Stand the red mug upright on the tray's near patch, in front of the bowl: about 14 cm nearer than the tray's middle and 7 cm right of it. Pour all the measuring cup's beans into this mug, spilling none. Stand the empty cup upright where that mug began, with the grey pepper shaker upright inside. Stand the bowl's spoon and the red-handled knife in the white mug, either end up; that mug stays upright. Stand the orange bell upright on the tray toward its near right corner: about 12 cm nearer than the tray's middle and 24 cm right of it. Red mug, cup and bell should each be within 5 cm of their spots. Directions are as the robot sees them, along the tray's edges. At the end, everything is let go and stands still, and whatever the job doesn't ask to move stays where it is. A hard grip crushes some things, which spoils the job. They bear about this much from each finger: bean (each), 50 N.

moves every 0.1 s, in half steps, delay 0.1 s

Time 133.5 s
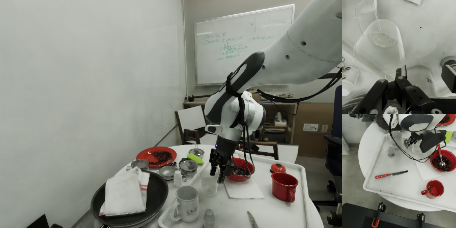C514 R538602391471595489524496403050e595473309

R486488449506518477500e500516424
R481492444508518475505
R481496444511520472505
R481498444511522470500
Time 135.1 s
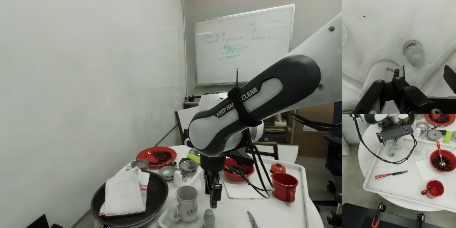C514 R527601364495600497501497400055e597478287

R498494501507504489500
R501494506506504491500
R502494509506504491500
R502492509506504491500
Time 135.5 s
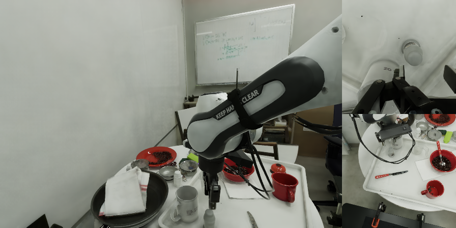C514 R526601363496600497500497400055e597479286

R502492507506502491500
R499494506506502493500
R499498504505502495500
hold
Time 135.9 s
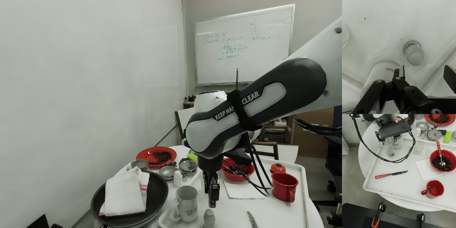C514 R526600364499600499499499400055e596480285

hold
hold
hold
hold
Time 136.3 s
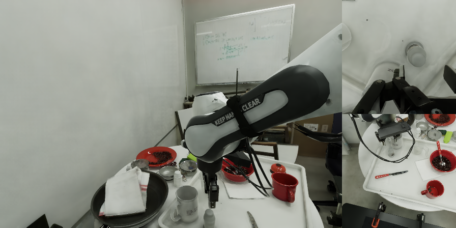C514 R527600365500600501498501400055e596482284

hold
R499498496
R499498496
R499498496
R499522498
R499542498
R498556500
R495552503
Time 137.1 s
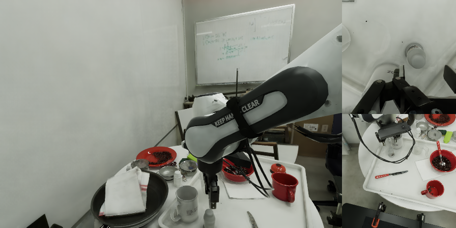C514 R527602364501600500498500400055e596483284

R490550508
R487546511
R485544511502498507500
R485542511502498507500
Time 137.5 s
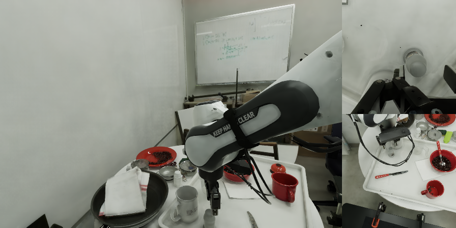C514 R528607364502600499498499400055e594485285

R485538511502496507500
R485536509502498507500
R485536509502498507500
R485536509502498507500
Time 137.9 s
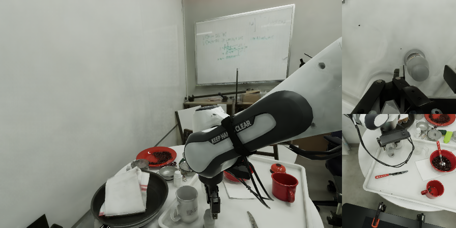C514 R528611364502600499498499400055e593487286

R487530509502498507500
R487524511502498507500
R487520509502498507500
R485516509502496507500
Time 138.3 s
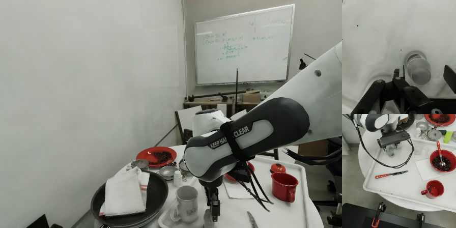C514 R528613364503600499497499400055e592488286

R485516509502496507500
R488516507501498506500
R492514508
R494510507
